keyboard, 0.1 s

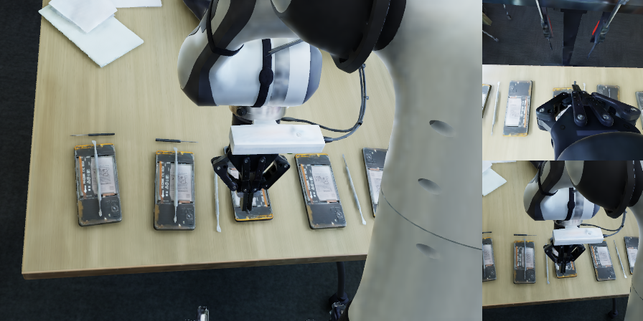R 160 790 448, 7 89 -45, -99 0 -16, 4. Camera 850, 16 82 55, 98 -19 0

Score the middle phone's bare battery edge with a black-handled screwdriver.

> d1 f4 w7 i5 j1 x4
